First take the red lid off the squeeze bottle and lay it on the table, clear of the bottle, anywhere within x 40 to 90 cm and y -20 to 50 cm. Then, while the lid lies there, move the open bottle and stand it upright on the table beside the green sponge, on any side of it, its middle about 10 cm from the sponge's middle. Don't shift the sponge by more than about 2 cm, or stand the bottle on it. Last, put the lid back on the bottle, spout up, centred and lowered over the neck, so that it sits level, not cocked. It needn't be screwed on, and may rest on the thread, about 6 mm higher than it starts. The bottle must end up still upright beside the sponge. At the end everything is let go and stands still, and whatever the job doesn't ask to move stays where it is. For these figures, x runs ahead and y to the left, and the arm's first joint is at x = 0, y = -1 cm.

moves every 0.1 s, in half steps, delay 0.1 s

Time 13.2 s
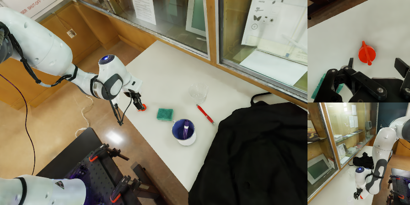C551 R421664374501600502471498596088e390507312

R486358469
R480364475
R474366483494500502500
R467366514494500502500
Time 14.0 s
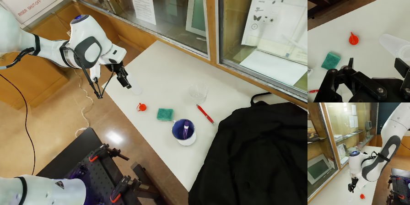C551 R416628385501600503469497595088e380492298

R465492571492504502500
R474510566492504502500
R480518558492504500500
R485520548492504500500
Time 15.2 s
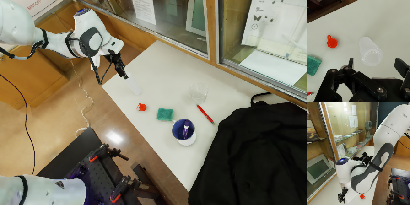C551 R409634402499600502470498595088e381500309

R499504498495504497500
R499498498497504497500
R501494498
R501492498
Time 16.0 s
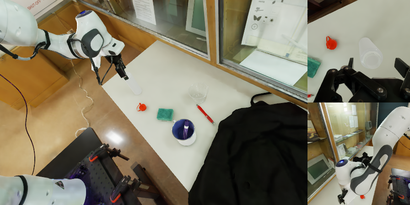C551 R409635403499600501471498596088e381501310

R504494493
R504494493
R502494493
R500494494
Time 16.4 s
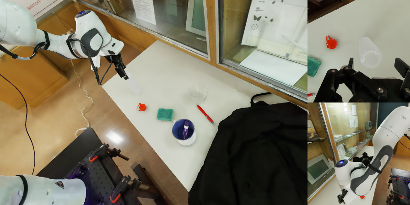C551 R409635403500600501472499596088e380501310

R498494494
R499496496
R499496496
hold
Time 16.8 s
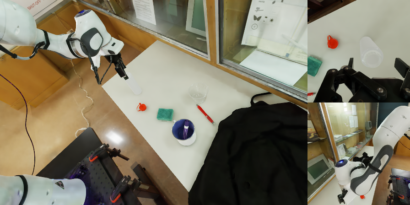C551 R409635402500600500471500596088e380501310

hold
hold
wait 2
R499502498500500500460
R499502498500500500460
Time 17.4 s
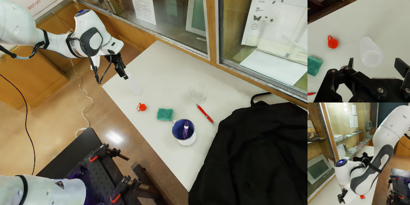C551 R409634402500600500471500596086e380501310

R499502498500500500460
R499502498500500500460
R499502498500500500460
R499502498500500500460
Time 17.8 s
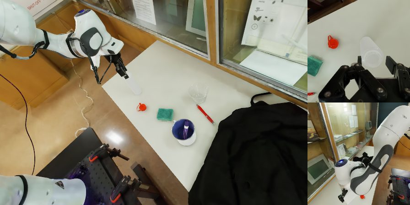C551 R409635402500600500471500596048e380501310

R500500500500500500460
R500500500500500500462
R504478499500500500465
R509458495500500500465
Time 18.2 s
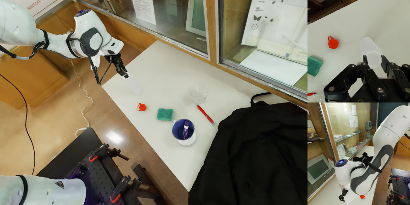C551 R409634402500600500471500596035e380500309

R531450478500500500465
R554448463
R565456453
R575472444
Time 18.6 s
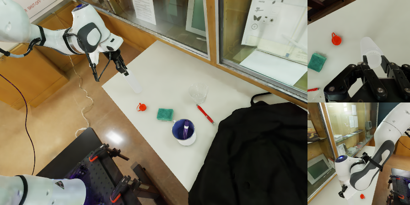C551 R415628399501600500473501596035e381498306

R578484441
R578494441
R576498442
R575498444501496504490
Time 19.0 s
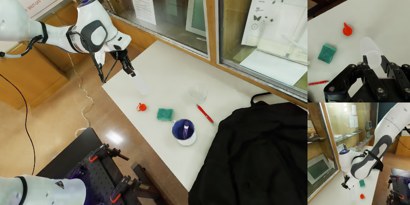C551 R428626390502600498473502596035e384496302

R574498448503496503490
R570504454503496503490
R561508461506496505490
R549512469506496505490
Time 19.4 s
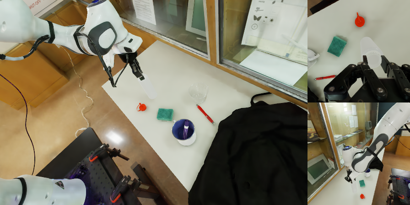C551 R440627381501600497472503596035e387495299

R539514478507496504490
R532514488507498502490
R523520499507498502490
R514524506509498502490
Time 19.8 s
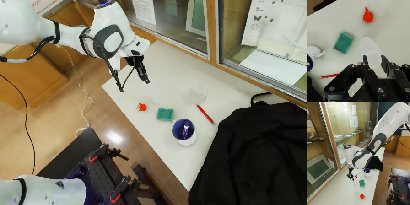C551 R445628376500600496472504596035e389495298

R512528511509498502490
R512532513509498502490
R512532513507498502490
R515532514507498502490
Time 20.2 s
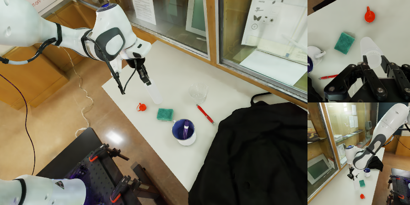C551 R445630375500600496472503596035e390496299

R515530514508498500490
R515524516508498500490
R513520517508498500490
R513514515507498502490
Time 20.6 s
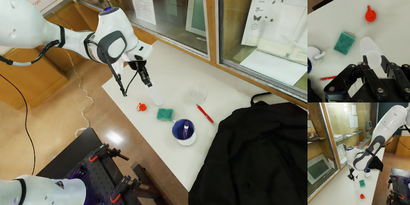C551 R445633375500600497472503596035e390497300

R511512516507498502490
R511512516507498502490
R511512517507498502490
R511512516506498500490
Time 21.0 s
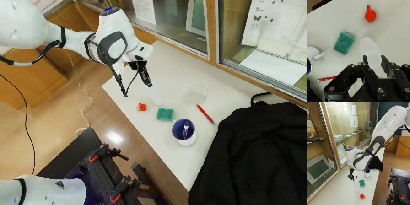C551 R446633376500600498472502596035e391497300

R508508514
R503504511
R501500510
R500498506
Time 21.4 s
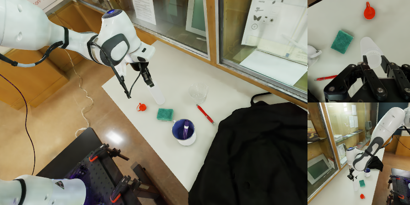C551 R447635377500600500471500596035e391498301

hold
hold
hold
hold
R498500499500500500540
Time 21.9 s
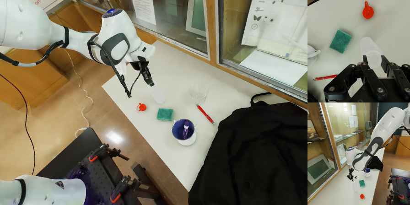C551 R447634378500600500471500596035e392498301

R498500499500500500540
R498500499500500500540
R499500498500500500540
R490478495500500500536
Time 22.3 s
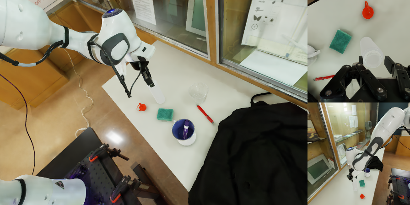C551 R447634378500600500471500596061e391498300

R481458491500500500527
R451454483500500500519
R423456473498500501510
R401462461
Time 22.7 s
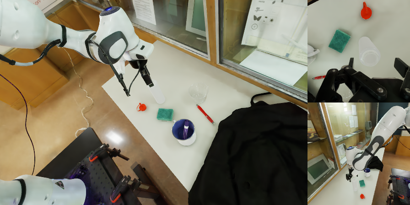C551 R444631378500600501470499595088e390496299

R393484455
R394504452
R399520455
R421544461
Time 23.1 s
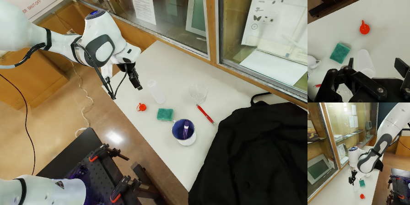C551 R429632375498600500470500595088e385492296

R440562466
R456576471
R473560481
R484568488
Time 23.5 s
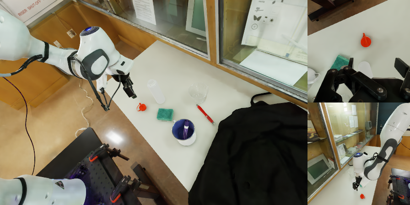C551 R421641371498600500470499595088e384493298

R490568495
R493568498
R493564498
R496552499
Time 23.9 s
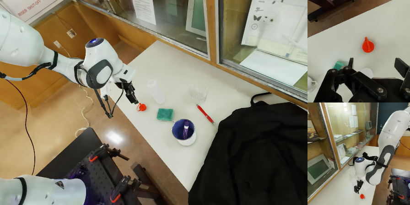C551 R420650369498600500470500595088e386497303

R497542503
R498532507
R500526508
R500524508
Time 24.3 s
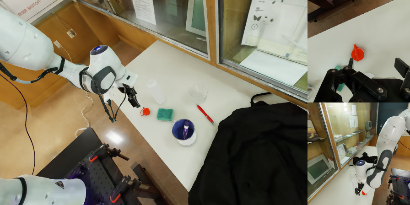C551 R420656369498600500470500595088e388501306

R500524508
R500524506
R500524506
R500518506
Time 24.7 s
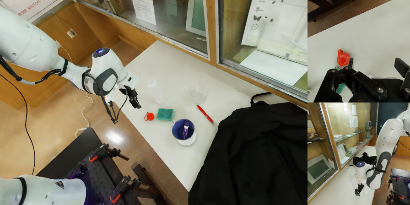C551 R420659369499600500470500595088e389502308

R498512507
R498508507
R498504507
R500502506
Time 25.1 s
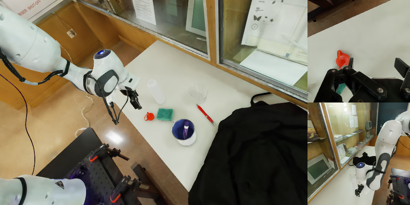C551 R420660369498600500470500595088e389503309

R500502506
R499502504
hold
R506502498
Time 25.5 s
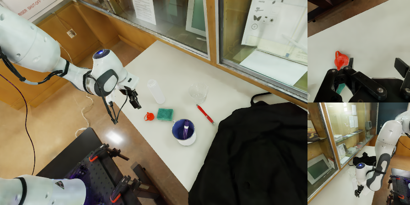C551 R419660370499600500471500596088e389504309

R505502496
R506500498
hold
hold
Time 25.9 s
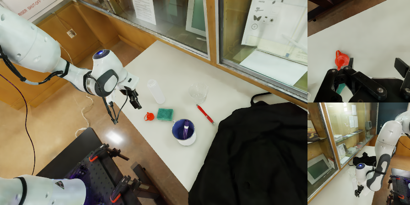C551 R420661370500600500471500596088e389504309

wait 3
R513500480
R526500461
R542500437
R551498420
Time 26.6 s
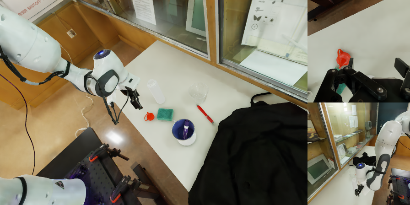C551 R423661367501600499472501596088e390504309

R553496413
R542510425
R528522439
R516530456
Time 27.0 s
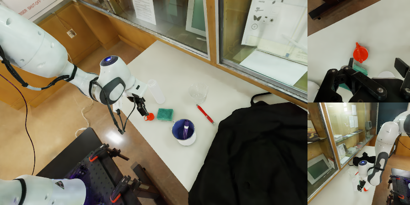C551 R431663357501600499473501596088e394504307

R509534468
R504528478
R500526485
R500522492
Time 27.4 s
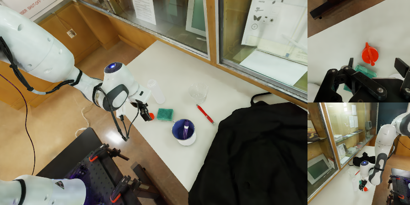C551 R432668353501600499473501596088e397507307

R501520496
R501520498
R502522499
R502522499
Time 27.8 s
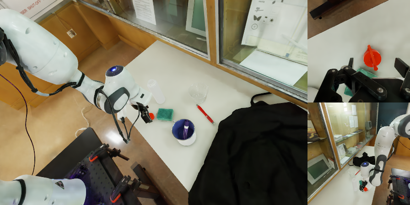C551 R432671353501600499473502596088e398509309

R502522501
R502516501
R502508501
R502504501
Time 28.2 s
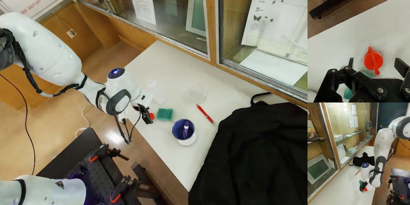C551 R432673353501600499473502596088e399510310

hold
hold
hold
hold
